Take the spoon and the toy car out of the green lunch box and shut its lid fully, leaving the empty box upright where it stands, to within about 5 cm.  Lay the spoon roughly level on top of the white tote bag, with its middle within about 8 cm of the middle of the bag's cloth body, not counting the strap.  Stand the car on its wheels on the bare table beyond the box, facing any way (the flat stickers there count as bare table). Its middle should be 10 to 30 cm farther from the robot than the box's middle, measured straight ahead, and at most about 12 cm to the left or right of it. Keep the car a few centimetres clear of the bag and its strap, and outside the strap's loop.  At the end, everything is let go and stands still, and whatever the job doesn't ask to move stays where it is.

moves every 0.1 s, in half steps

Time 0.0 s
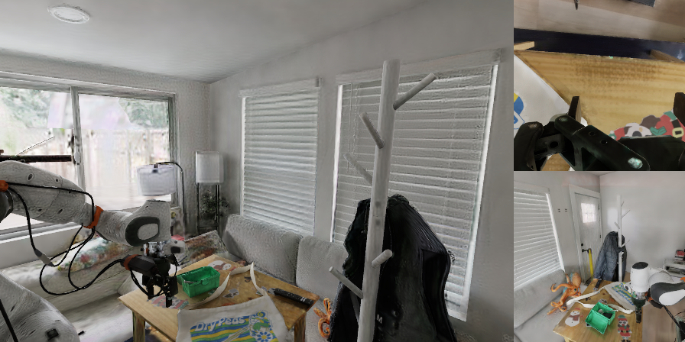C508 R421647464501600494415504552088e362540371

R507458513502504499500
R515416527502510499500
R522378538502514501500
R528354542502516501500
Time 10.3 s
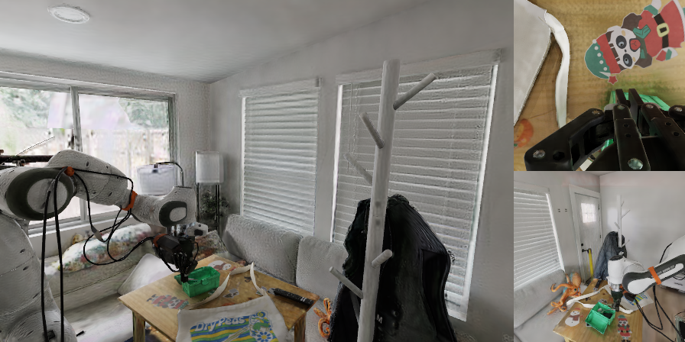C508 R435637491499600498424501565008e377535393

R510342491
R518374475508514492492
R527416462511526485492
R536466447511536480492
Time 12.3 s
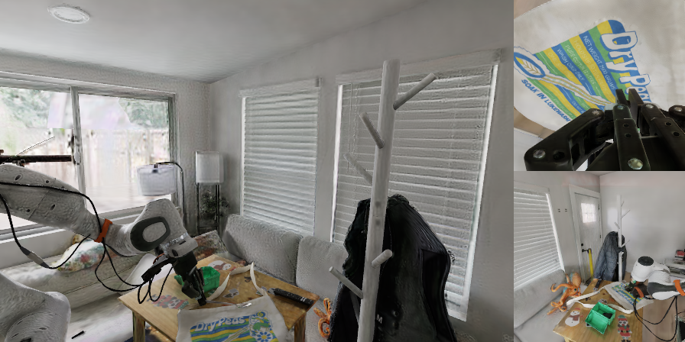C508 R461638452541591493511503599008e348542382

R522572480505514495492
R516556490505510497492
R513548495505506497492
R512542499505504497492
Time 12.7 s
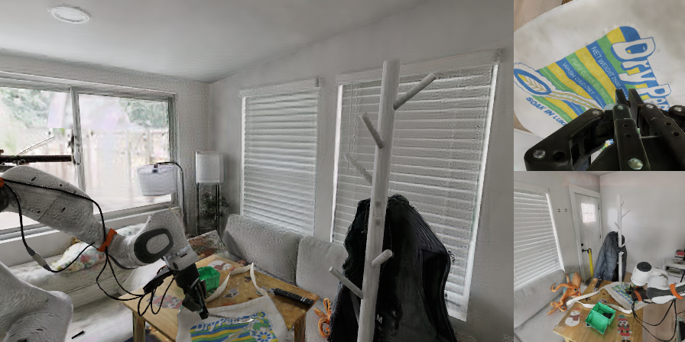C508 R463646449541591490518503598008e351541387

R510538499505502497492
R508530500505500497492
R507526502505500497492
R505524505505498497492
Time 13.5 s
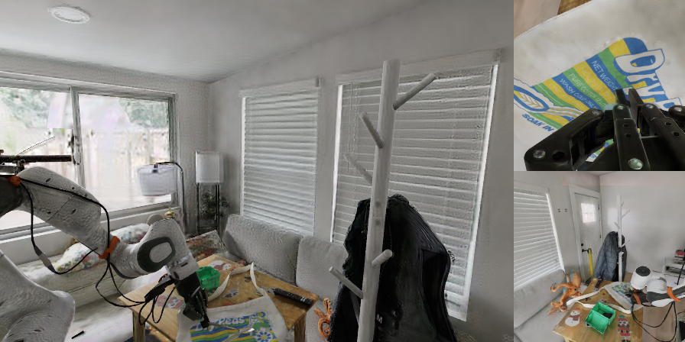C508 R463653448541591489520503598008e354539391

R503518505505496497492
R503512503505498497492
R503508503505498497516
R503506505505498497516
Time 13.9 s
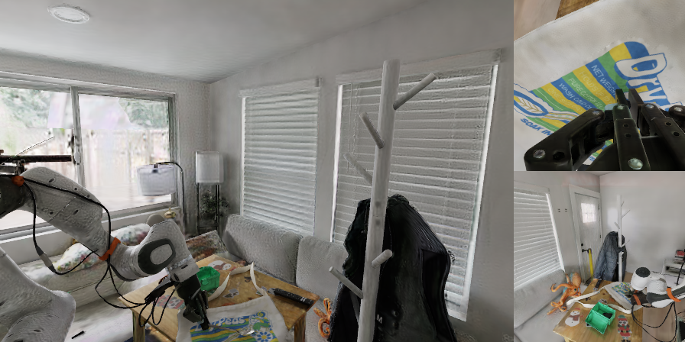C508 R463654448541591489520502598014e355539392

R503506505505496497516
R503506505505496497506
R502506501
R500504500
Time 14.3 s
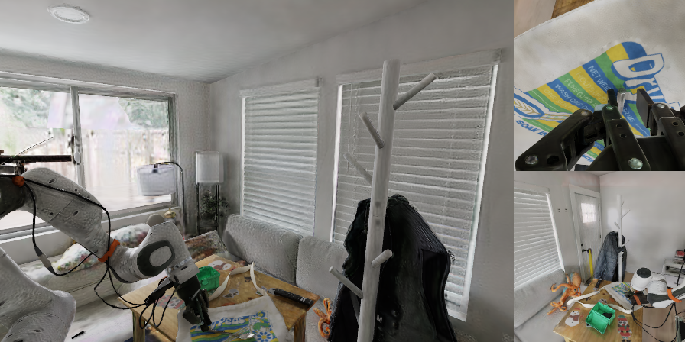C508 R464655449542590492519500598025e355539392

hold
hold
hold
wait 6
R500454500499492502500
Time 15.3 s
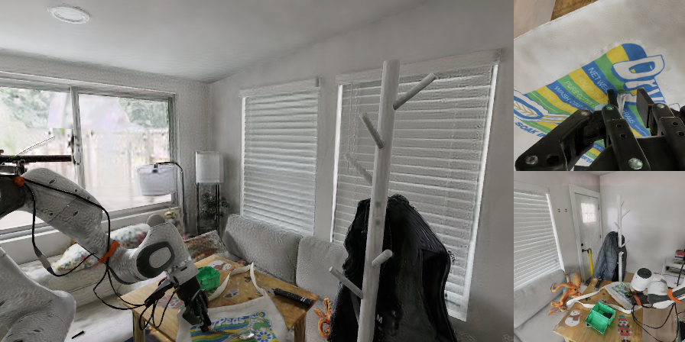C508 R464655449542590492518500598025e355539391

R501412502495482505500
R490388519495474512500
R477384539496468516500
R460412562495460520514
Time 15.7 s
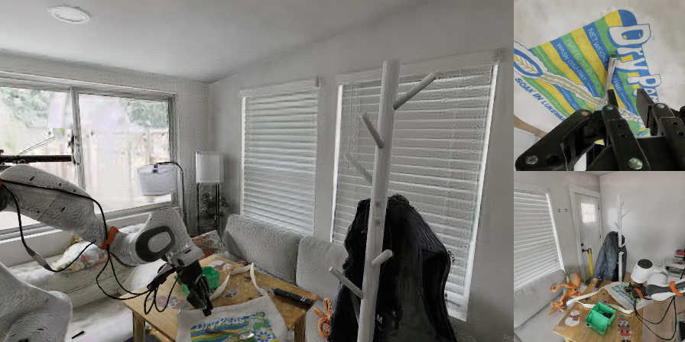C508 R465640451542591495504503600026e352541385

R454440576494456524514
R450466585492456527511
R451478591491456527500
R463490572494468524500
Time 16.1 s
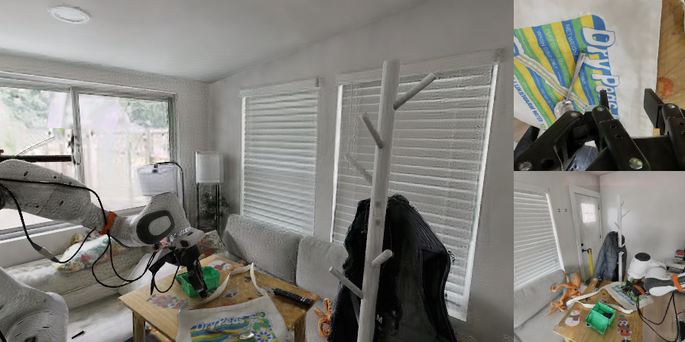C508 R460633461537593500484507598039e353540380

R464494575494468526500
R463494582492464527500
R468494568494472524500
R464492575492470525500
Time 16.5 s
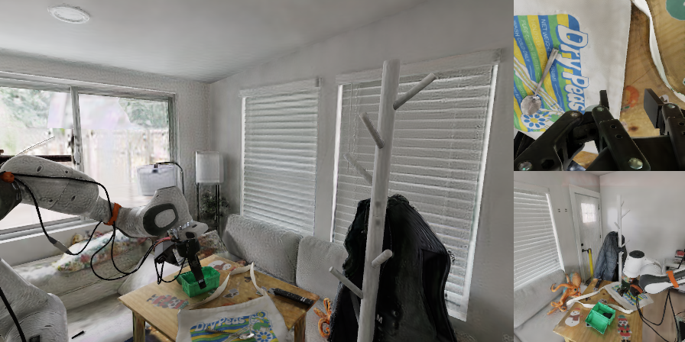C508 R456631471530595502466509593039e360538382

R459492583492466527500
R466494569494472524500
R464494575494468524500
R461496582492464527500
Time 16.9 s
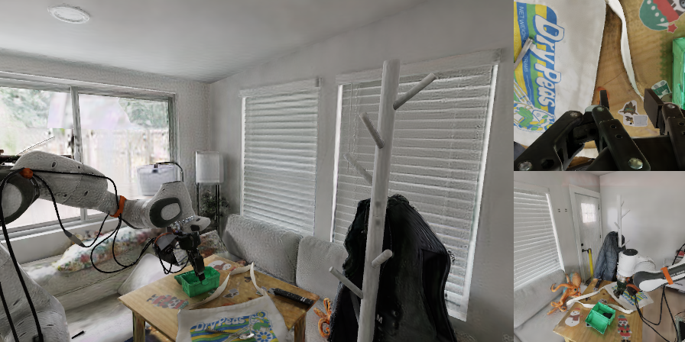C508 R452630481524597504450509586039e366537386

R466498567494472524500
R463500574492470525500
R462502576490464525500
R467504562493472522500
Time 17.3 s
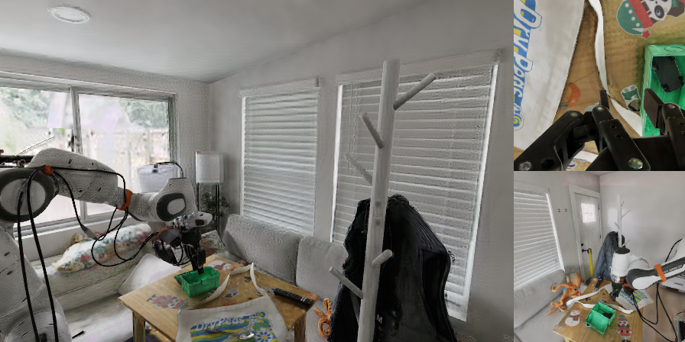C508 R449629488518598504438508578039e371536390

R467504564494472524500
R468506560492472525500
R468506558491472523500
R473504546495480520500
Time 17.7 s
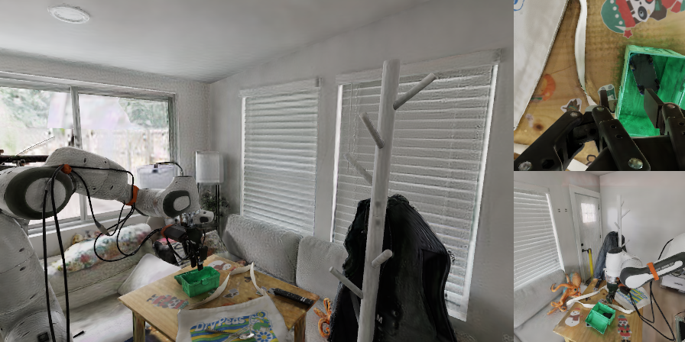C508 R446630497511599502426507567039e377536395

R474506542494482518500
R473504538494484518500
R472504536496484517500
R472502534496486517500
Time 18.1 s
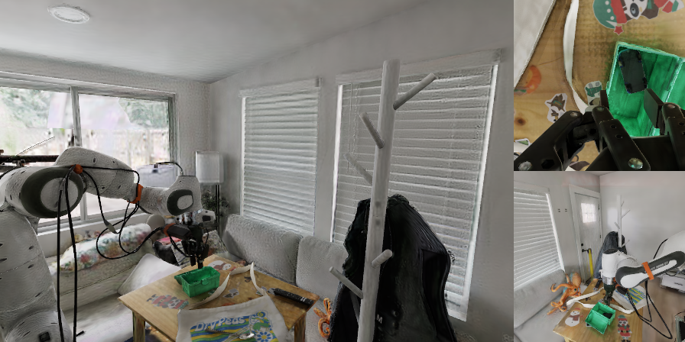C508 R445630501508600502421505561039e381536399

R473504532496488516500
R475502529496488516500
R475502529496488516500
R474502525496490516500
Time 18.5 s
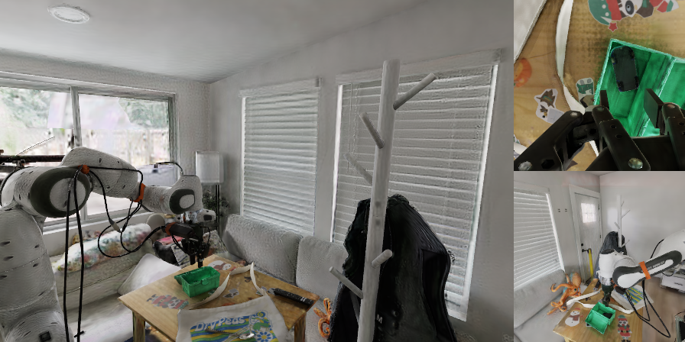C508 R444631504505600501417504556039e383536401

R476502521497494513500
R477502516497496513500
R478502512497498513500
R478500512497498511500
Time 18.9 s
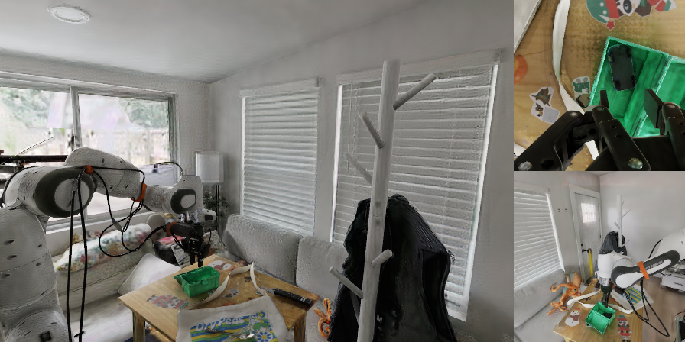C508 R443631505504600500416504555039e384536402

R480500509499498511500
R480500509499498511500
R484500508498498509500
R491500506500500506500
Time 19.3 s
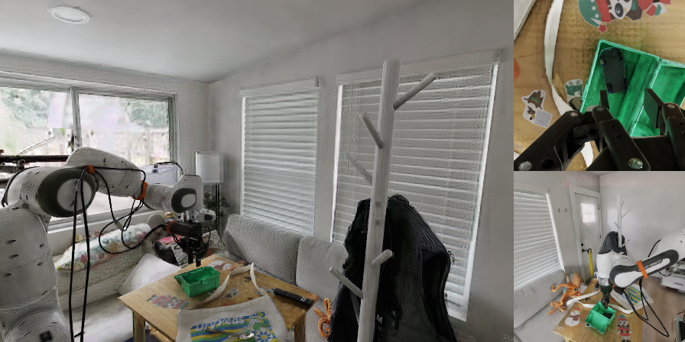C508 R441631506501600500416501554039e384536403

R497500503
hold
hold
hold
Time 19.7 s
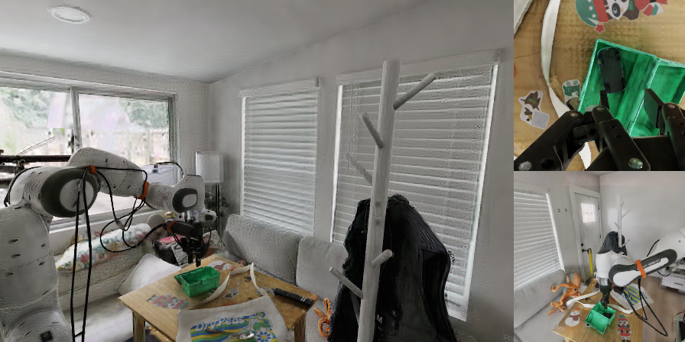C508 R441631506499600500416500554039e385537404

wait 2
R503526497500490500500
R505552497500478500500
R509576496500472500500
R512588499501470498500
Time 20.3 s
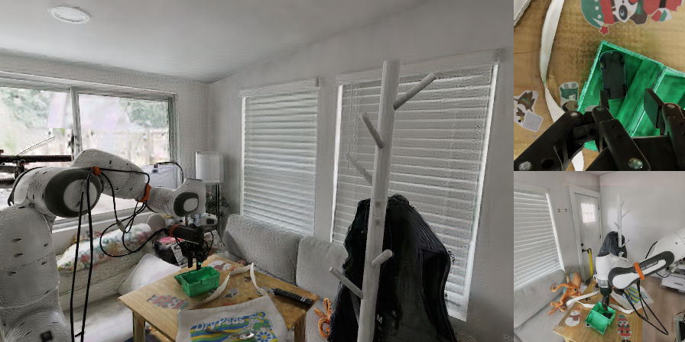C508 R441637506498600498411499545039e386537405

R511570501503478497500
R508558500503486495500
R506548500503492495500
R506536500504496493500
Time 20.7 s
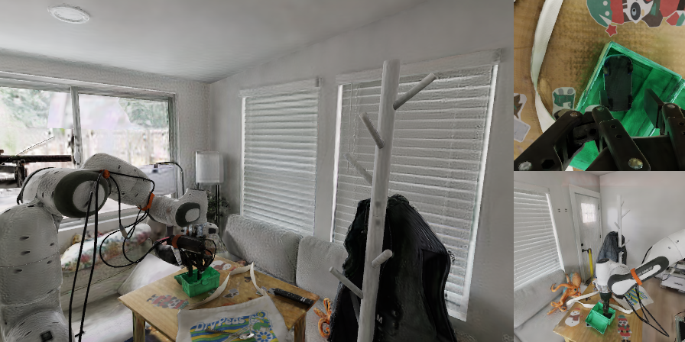C508 R441645506497600498408498539039e389538408

R508534500504498493500
R508534500504498493500
R508534498502498493500
R508530498502498493500
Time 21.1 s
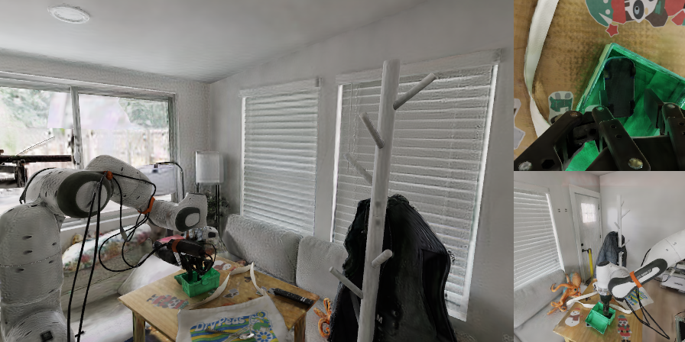C508 R441649506496600498408497539039e390538409

R508522500502498493500
R510516499502498493500
R508516500502498493500
R508520500502498491500
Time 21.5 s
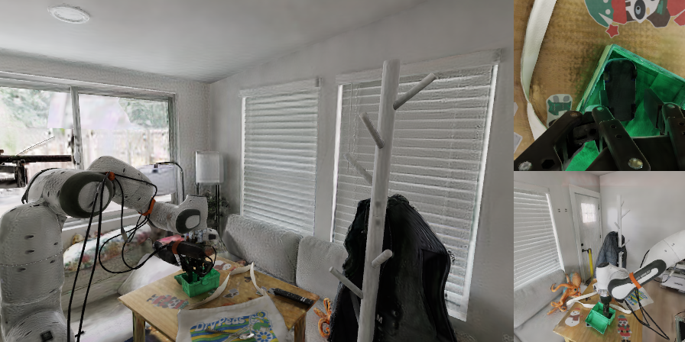C508 R441651506496600498408497539039e390538409

R506524500504498491500
R506528500504498491500
R508522498502498491500
R508516498502498491500
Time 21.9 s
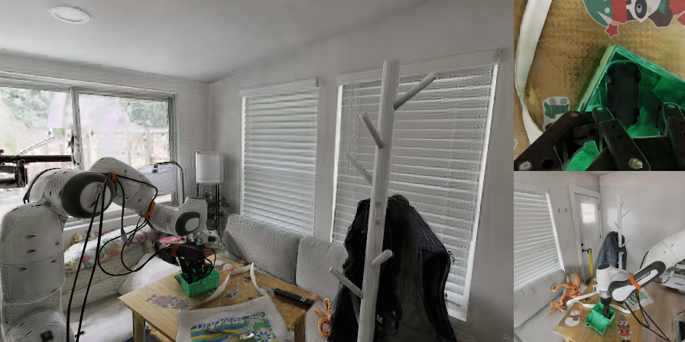C508 R441653506496600499408497539039e391538410

R510512497502498491500
R510510497502498491500
R510510497502498491500
R510510497502498491500
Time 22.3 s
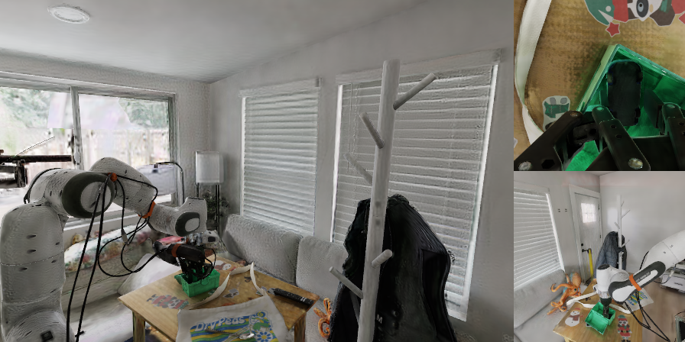C508 R441653506497600499408498538039e391538410

R507508496502500493500
R505508495
R502508493
R500508492
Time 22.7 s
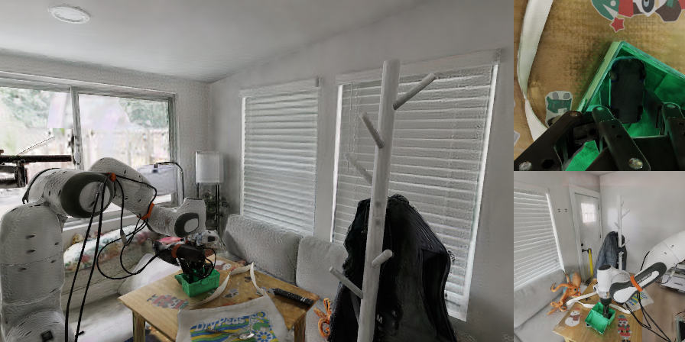C508 R442653507500600501407499537039e390538410

R500508492
R500508492
R498508492
R498508492
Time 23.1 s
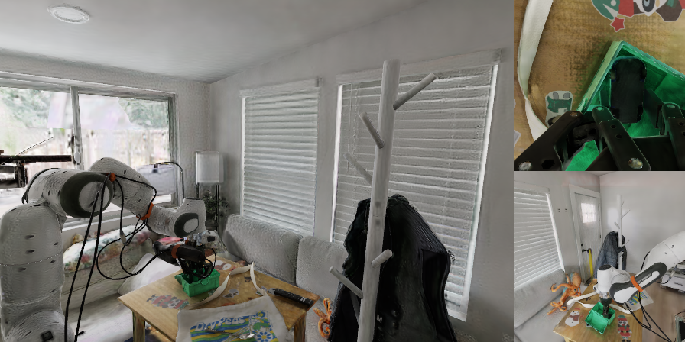C508 R442653507500600501407500537039e390538409

R498508492498502501462
R498508492498502501462
R498508492498502501465
R498500494498502501469
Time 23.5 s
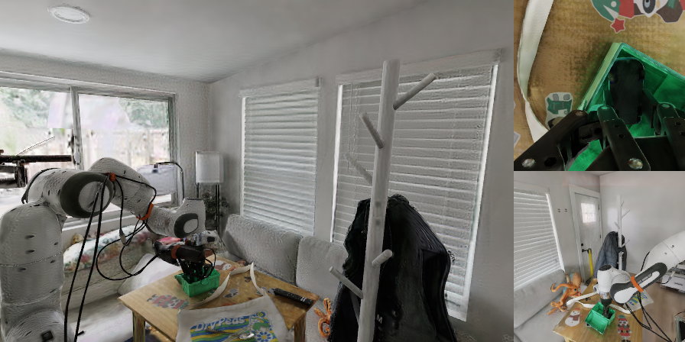C508 R442653507500600501407500537031e390538409

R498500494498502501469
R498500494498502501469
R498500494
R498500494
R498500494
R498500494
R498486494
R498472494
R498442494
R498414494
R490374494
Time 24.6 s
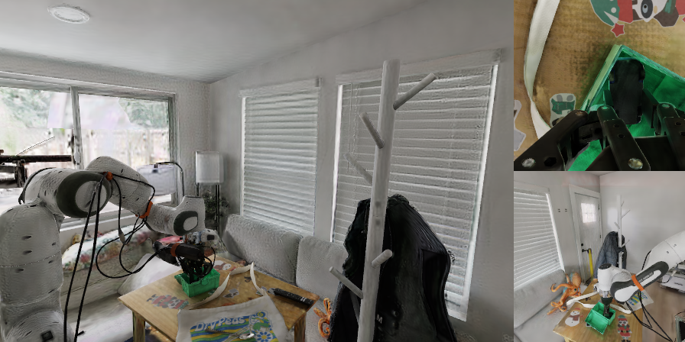C508 R442650505500600500408501538031e388538407

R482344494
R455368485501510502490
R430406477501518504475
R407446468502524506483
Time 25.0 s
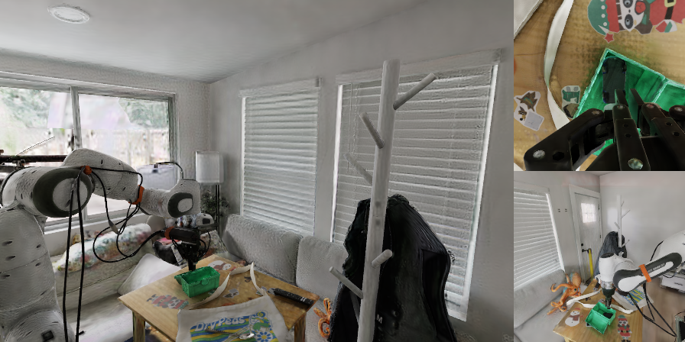C508 R438634502502600499410503543005e382536401

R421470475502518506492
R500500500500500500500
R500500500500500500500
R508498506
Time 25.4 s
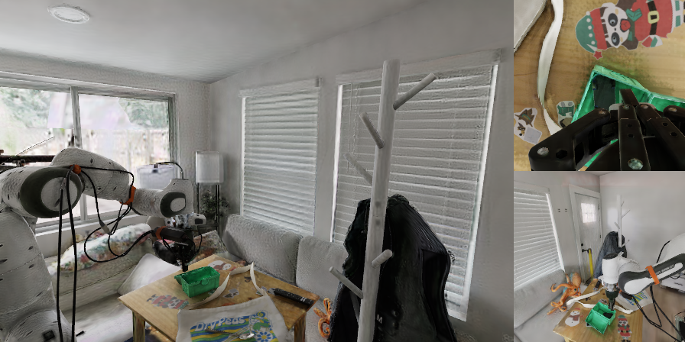C508 R434634499503600497412504547001e379536397

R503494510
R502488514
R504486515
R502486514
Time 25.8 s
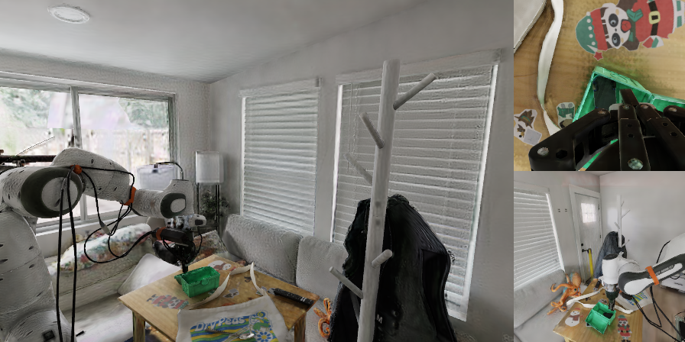C508 R434635499503600497412504547001e379536398

R501488512
R501490510
R500494506
hold
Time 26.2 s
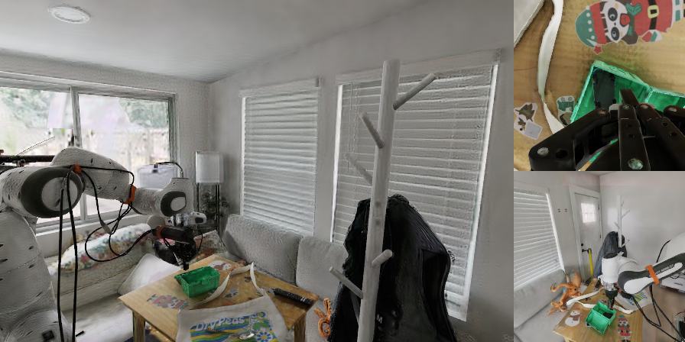C508 R434633501504600499412504547001e379536398

hold
R496502499
R496502499
R510512508500498506519
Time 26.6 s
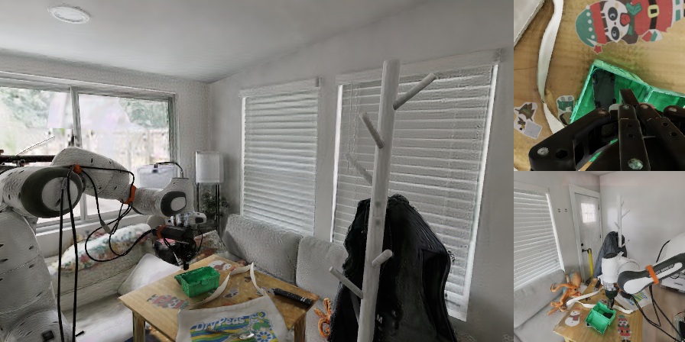C508 R434633501504600499412504547002e380536398

R521520515503496510519
R528524522503496512516
R524520521503496510506
R523518523504498507519
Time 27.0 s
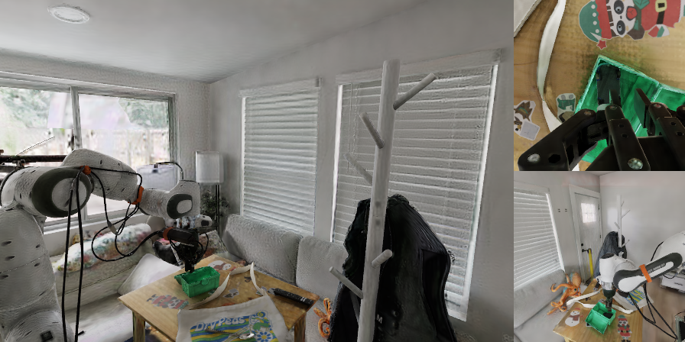C508 R438636502499600498411500545021e383536401

R518514522503498505519
R516512521505498505516
R516510521505498505506
R515510519505498505500
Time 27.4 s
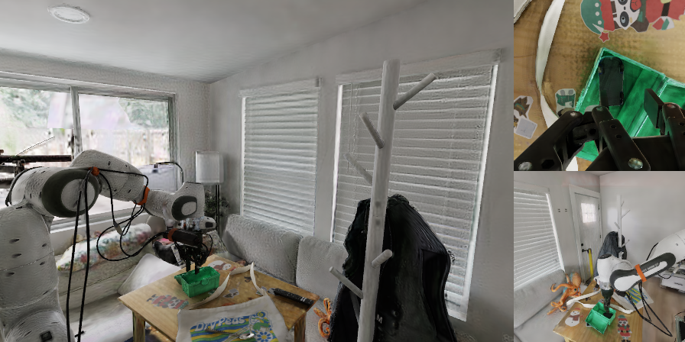C508 R440638504497600499410498543039e386537404

R517510518505498505500
R517512518505500505500
R512510515505500503500
R509506512
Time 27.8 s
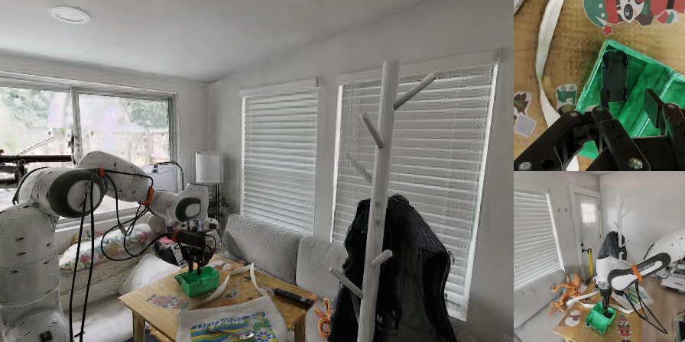C508 R442639506495600499410496543039e388537406

R504502509
R502500508
R502500508
R502500508
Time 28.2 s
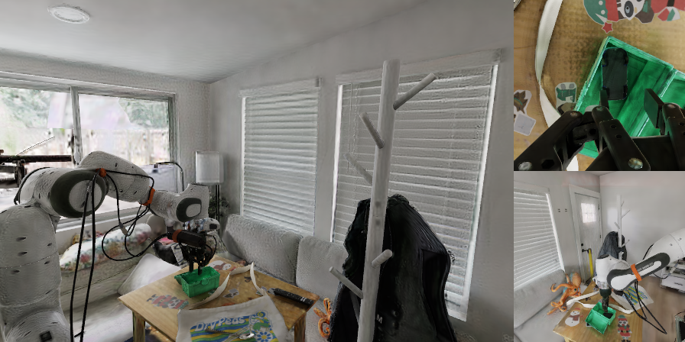C508 R442639506495600500410496543039e388537406

R502500506
hold
hold
R496502501
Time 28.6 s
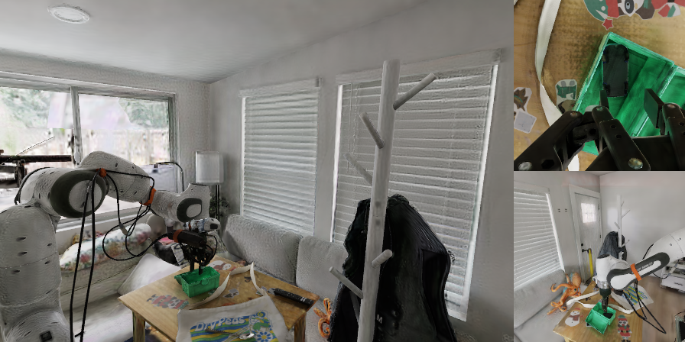C508 R443639507495600501410495543039e388537406

R496502499
hold
hold
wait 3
R499520496
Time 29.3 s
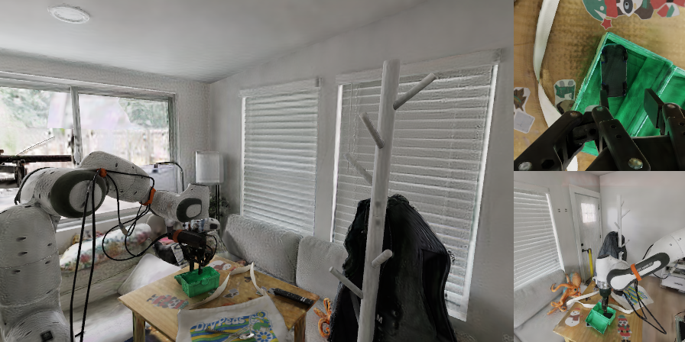C508 R442640507495600501410495543039e388537406

R499534496500498500500
R499542496
R499542498
R500534500
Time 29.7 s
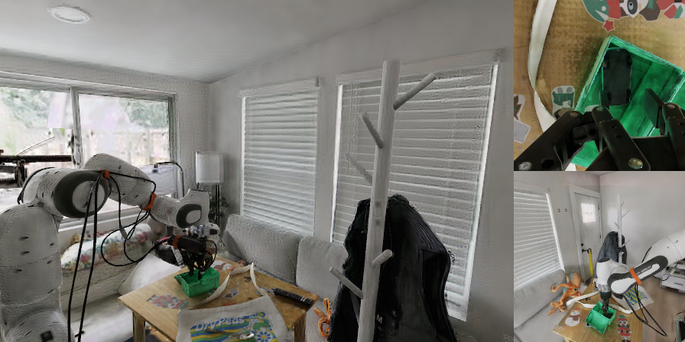C508 R442645507495600501410495543039e389538407

R500528500
R500522500500496500500
R500514500
R502514499
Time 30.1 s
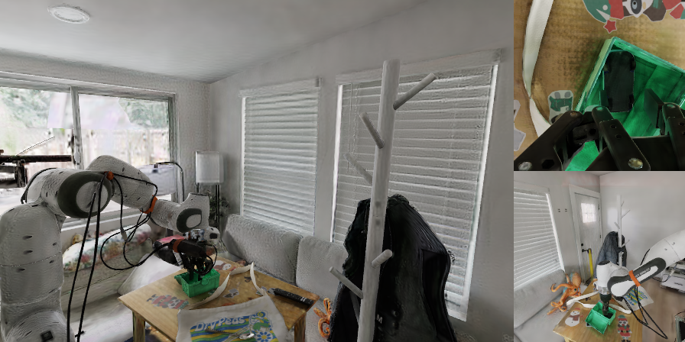C508 R442649507494600501409494542039e390538409

R502514499
R502516499
R499514498
R499508498
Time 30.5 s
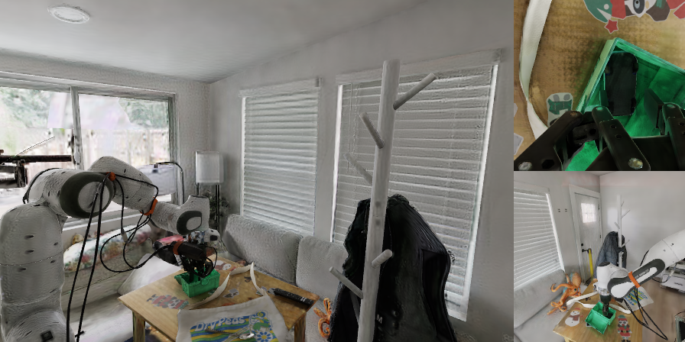C508 R442651506494600501409494542039e391538409

hold
hold
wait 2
R506500500
R509502502499502496500
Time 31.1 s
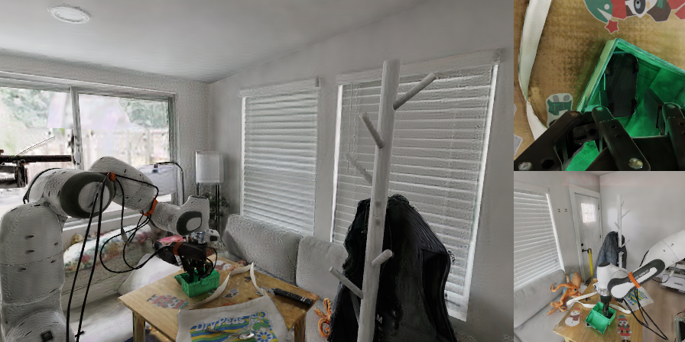C508 R442651507494600501409494541039e391538409

R508502500
R508504500
R506508498
R506512498
